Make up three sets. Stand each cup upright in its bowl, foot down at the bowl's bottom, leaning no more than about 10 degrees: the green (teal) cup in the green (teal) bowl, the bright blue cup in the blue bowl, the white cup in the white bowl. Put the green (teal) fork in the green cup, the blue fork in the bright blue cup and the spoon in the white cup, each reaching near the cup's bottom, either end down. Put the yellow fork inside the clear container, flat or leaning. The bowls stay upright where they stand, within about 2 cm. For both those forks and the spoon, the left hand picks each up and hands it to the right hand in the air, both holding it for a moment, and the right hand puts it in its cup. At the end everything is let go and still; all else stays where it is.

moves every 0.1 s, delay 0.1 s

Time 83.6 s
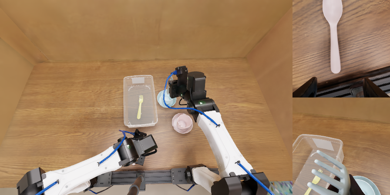C565 R524645341462555574592517534008 L482680256504600502596497471052

R503532501497500496492 L491513494498499505500
R503530498495500496492 L491512495498499505500
R504527498495500496492 L491512495498499505500
R503525498496500496492 L491512495498499505500
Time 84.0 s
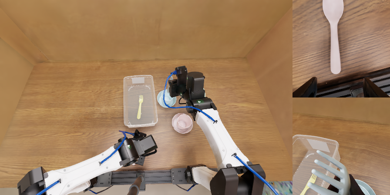C565 R524647342462554575592516535008 L481681256503600501596498472052

R503524498496500496492 L493510496499499504500
R503524498496500496492 L496506498
R503520499496500497492 L498502499
R502511499
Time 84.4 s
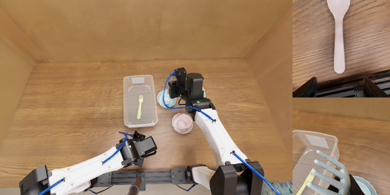C565 R525652341462557573592516535008 L480683254500600499596500473052

R502504500
hold
hold
hold
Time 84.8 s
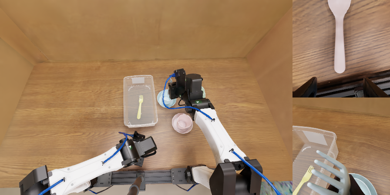C565 R525653341463558572592515535008 L480683254500600499596500473052

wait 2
R500514500 L500512501
R499528500 L499523501
R499547499 L497534500
R499556498 L495539500
R499549497497500500492 L496533500
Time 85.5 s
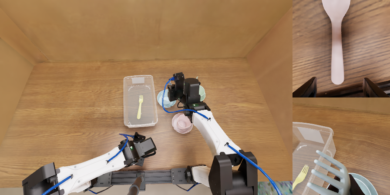C565 R525665342463556574592514535008 L480693254502600500596499473052

R499539497 L495526500
R499525499 L497519501
R499520499 L498516502
R499512499 L498510502
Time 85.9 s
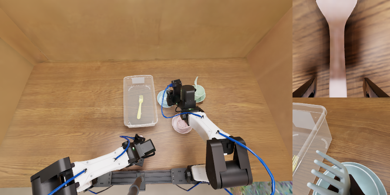C565 R525676341463557573592515535008 L480701254500600499596499474052

R499507499 L498505502
R499507498498500500528 L498505502500501501460
R499507498498500500528 L498505502500501501460
R499506498498500500519 L497504500499501501469
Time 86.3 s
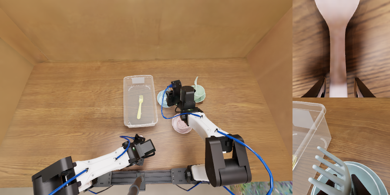C565 R525677341463558573593515535035 L480701255500600501596500473017

R499502499 L497504499499501501483
L498504499499500501484
L498504499499500501484
R504492488 L498490499
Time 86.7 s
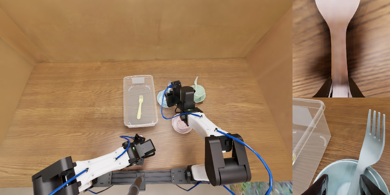C565 R525677341463558573593515535035 L480701255500600501596500473017

R509484478 L498476499
R508465461501498501500 L501453506505503496490
R505445454505496502500 L512433516513506487490
R488437449507492505500 L518425528525511479490
